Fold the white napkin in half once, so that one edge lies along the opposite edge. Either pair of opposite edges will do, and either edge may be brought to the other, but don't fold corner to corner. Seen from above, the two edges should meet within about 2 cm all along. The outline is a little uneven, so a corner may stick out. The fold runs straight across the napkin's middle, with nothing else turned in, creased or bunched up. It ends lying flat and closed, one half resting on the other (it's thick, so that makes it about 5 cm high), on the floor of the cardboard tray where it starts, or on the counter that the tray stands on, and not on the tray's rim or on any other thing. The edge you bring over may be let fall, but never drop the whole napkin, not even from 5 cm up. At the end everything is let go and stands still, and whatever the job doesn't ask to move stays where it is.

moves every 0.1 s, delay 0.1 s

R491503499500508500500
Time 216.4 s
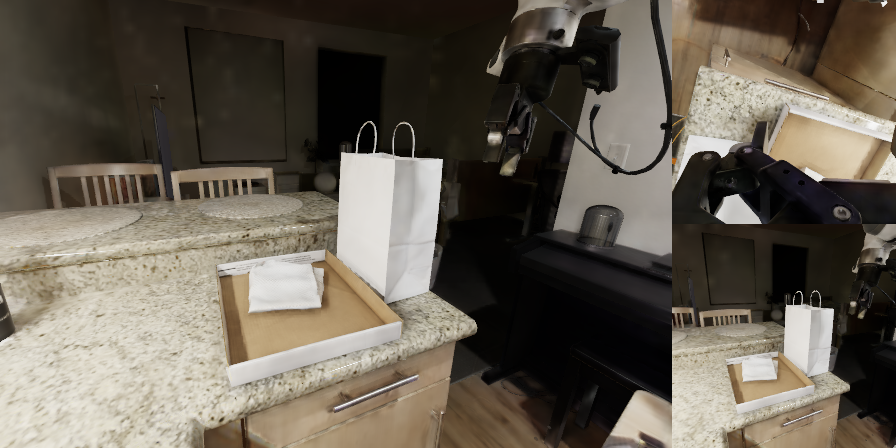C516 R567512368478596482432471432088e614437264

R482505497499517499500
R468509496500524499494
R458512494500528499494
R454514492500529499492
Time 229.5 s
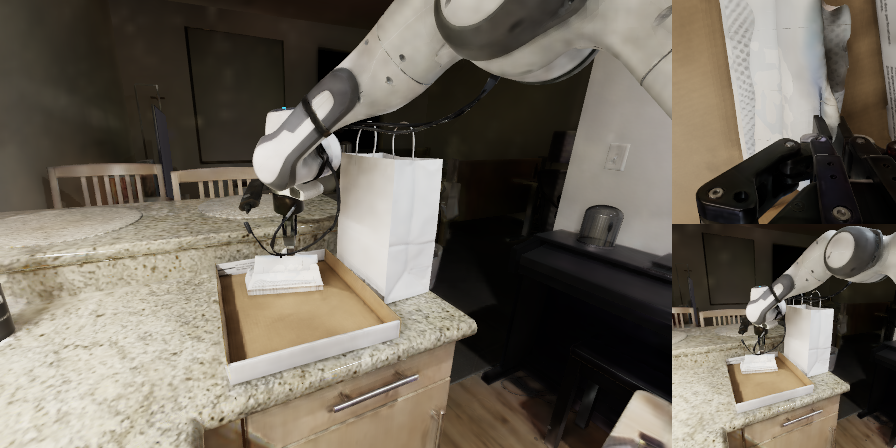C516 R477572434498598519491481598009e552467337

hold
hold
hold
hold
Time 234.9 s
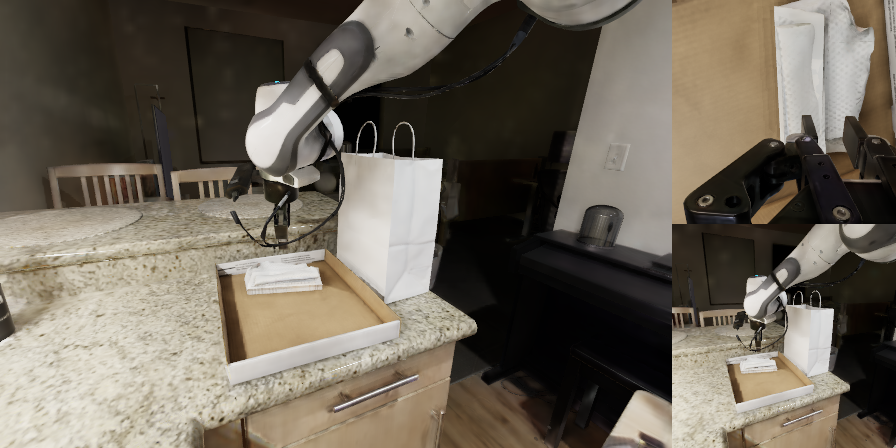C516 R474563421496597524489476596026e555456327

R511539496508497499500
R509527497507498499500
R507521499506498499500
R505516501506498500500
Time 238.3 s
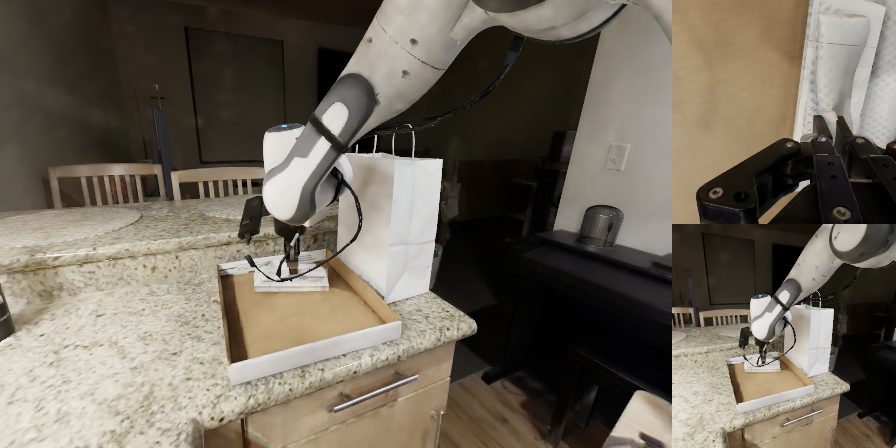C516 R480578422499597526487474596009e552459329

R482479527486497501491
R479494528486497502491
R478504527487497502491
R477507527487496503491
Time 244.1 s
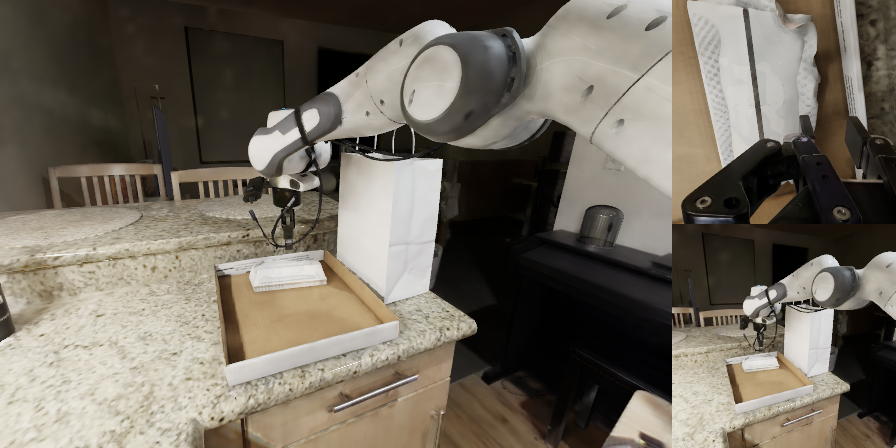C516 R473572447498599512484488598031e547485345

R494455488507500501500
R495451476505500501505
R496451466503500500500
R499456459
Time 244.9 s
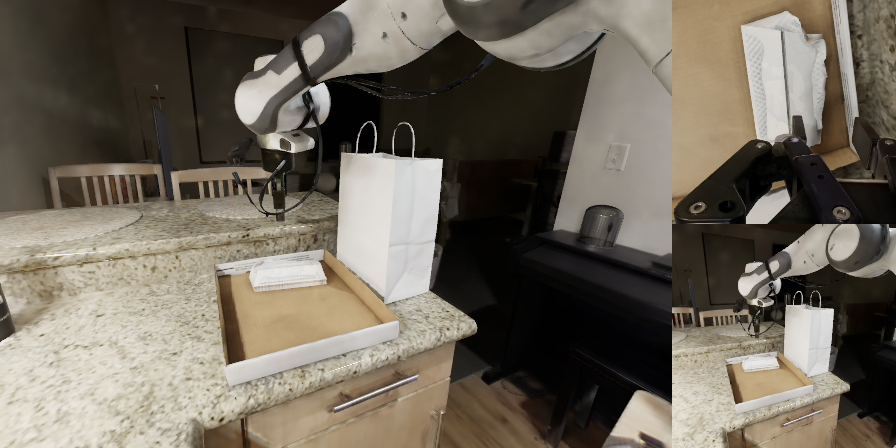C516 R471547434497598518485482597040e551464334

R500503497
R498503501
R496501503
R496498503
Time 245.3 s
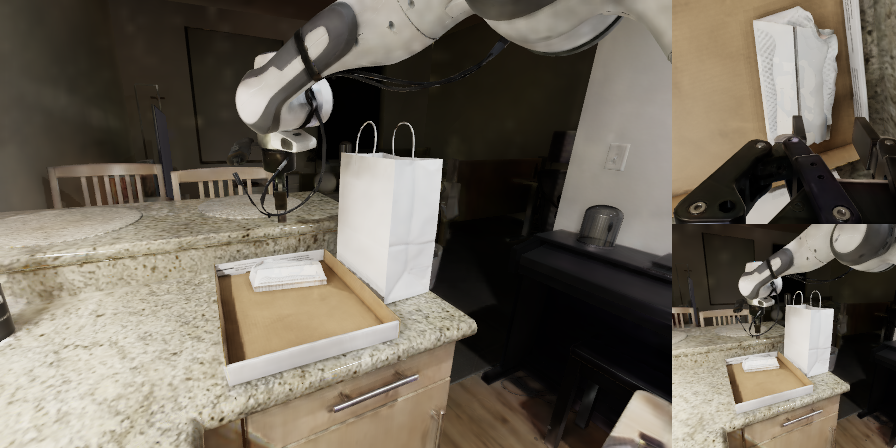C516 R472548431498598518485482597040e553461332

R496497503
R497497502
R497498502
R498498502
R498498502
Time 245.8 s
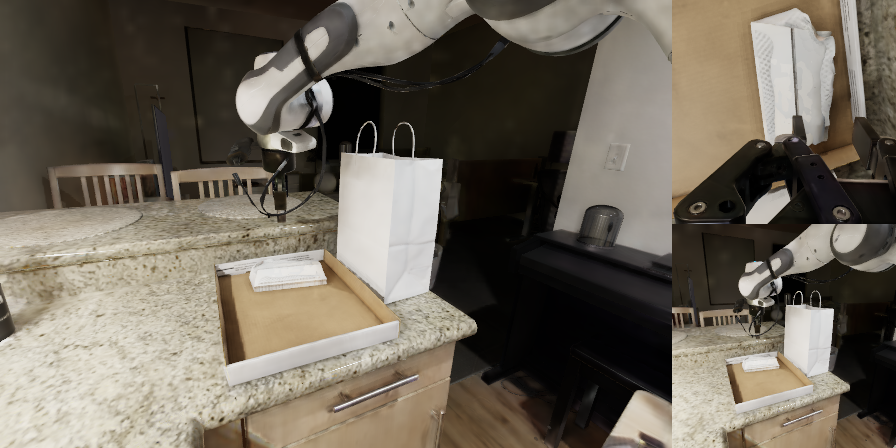C516 R472548432497598519485481597040e553461332

R498499501
hold
hold
hold
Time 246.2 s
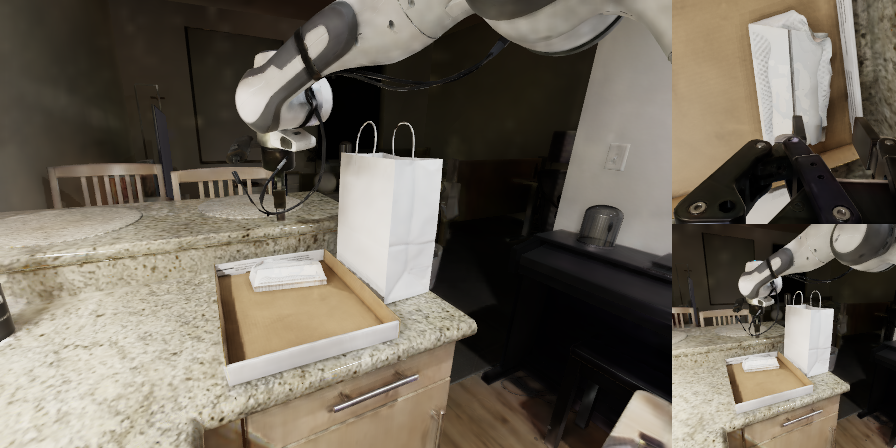C516 R471547432497598519485481597040e553461332

hold
hold
hold
hold
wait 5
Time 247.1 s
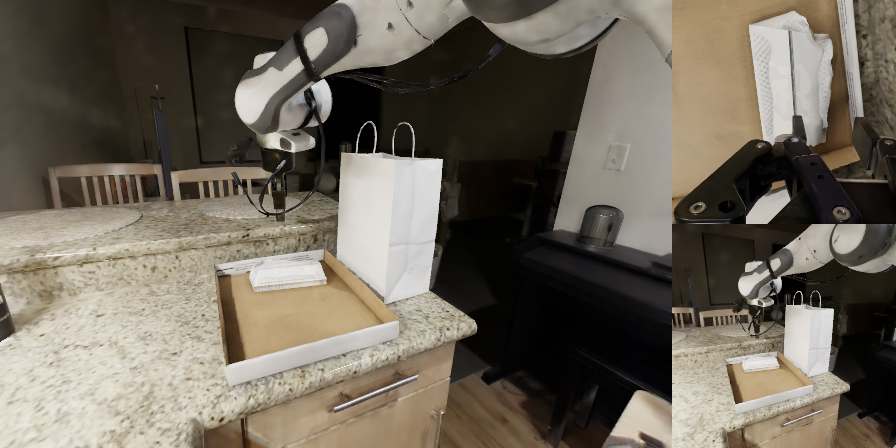C516 R471548432497598519485481597040e552461332

hold
hold
hold
hold
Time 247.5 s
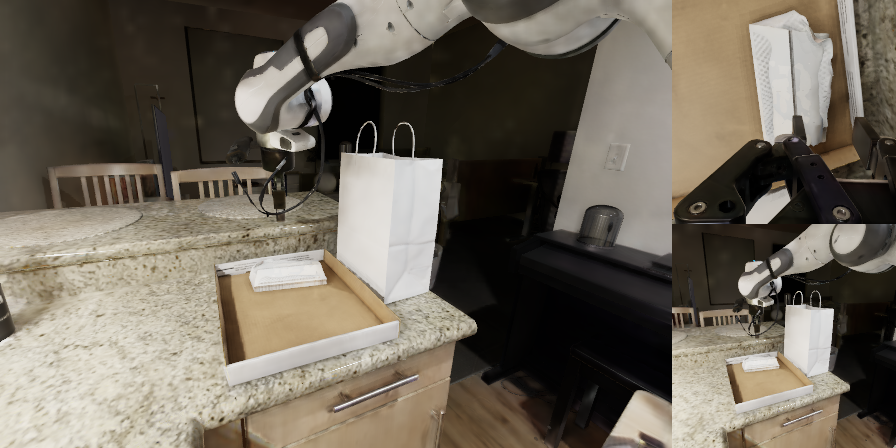C516 R471547432497598519485481597040e552461332

hold
hold
hold
hold
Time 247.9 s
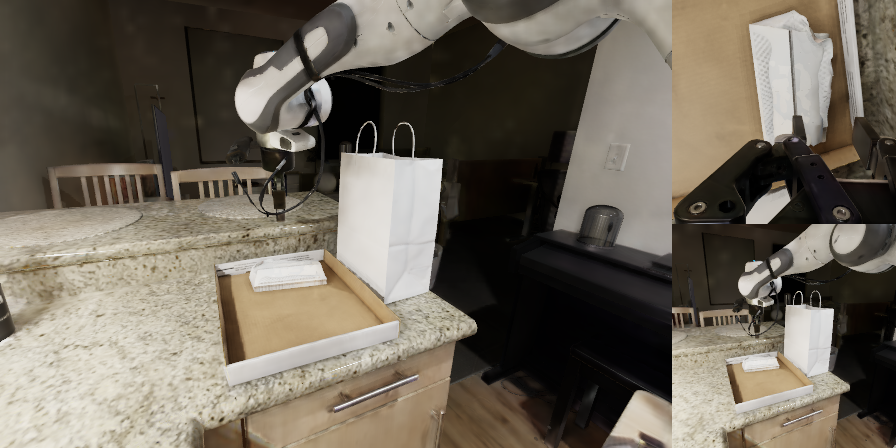C516 R471547432497598519485481597040e552461332

hold
hold
hold
hold
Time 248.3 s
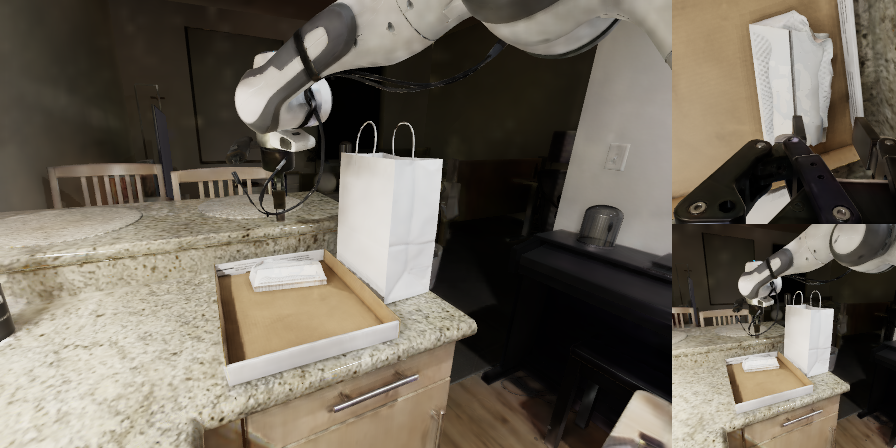C516 R471547432497598519485481597040e552461332

hold
hold
hold
hold
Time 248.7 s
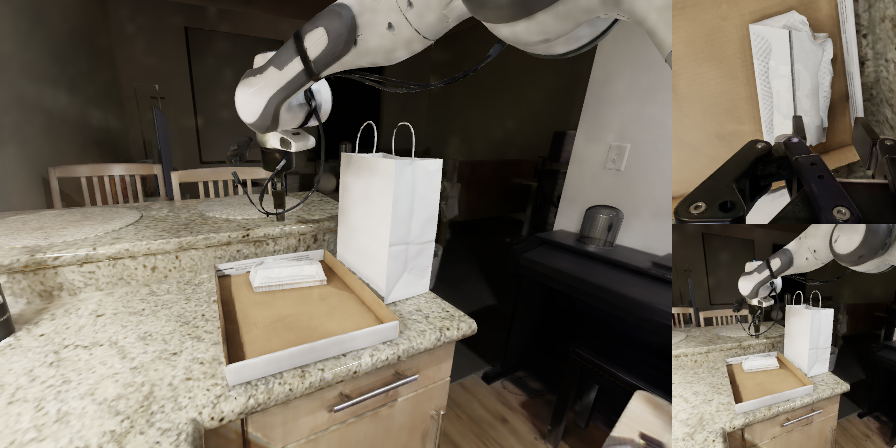C516 R471547432497598519485481597040e552461332

done
